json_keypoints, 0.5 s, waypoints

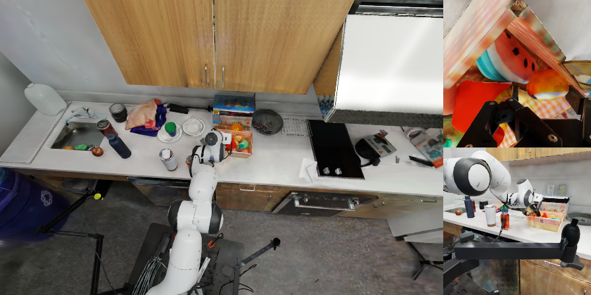R 894 169 267, 61 7 -79, 39 84 38, 69. Camera 188 -96 1340, 49 18 -85, 36 -93 1
{"arm": {"points": [821.0, 160.9, 362.0, 877.2, 132.3, 250.8, 911.5, 206.7, 284.2]}}

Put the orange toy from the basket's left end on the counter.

{"arm": {"points": [827.5, 165.4, 360.9, 895.8, 159.6, 260.8, 908.8, 189.0, 274.1]}}
